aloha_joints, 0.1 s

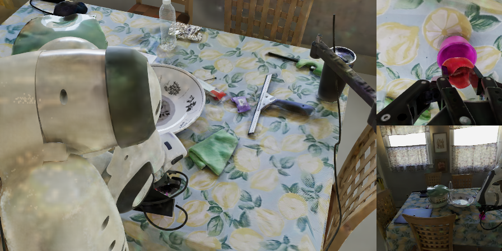R joints -6 9 -18 -159 35 184 -17, 366 -236 70, 21 -18 -96, 64 77 -1, 33. Camera -213 -7 966, 60 -33 -73, -49 -87 -1
[-0.097, 0.165, -0.308, -2.775, 0.608, 3.214, -0.290, 0.38]

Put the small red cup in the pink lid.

[-0.181, 0.190, -0.218, -2.765, 0.626, 3.232, -0.303, 0.00]
